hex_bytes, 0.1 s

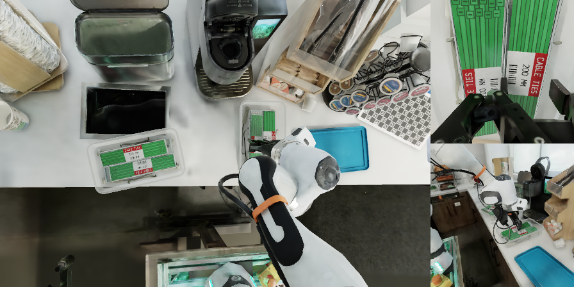R 278 828 58, -13 96 27, -99 -14 1, 53. Camera 891, 16 98 6, 99 -16 0

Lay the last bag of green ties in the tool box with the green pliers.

7F982D73582185E7F2008
